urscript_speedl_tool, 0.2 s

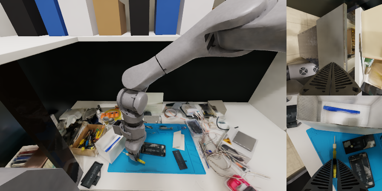R -37 549 303, 0 100 0, 45 0 89, 10. L -413 635 106, 4 71 71, 4 -71 71, 0. Base. Camera 831, 0 54 84, 100 1 0

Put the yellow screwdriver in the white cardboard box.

speedl(in_tool([-0.022, 0.025, -0.155, -0.03, 0.07, -0.53]), a=5) # right
rq_move(248) # right
speedl(in_tool([0.000, 0.000, 0.000, 0.00, 0.00, 0.00]), a=5) # left
rq_move(255) # left
set_base([0.000, 0.000, 0.00])
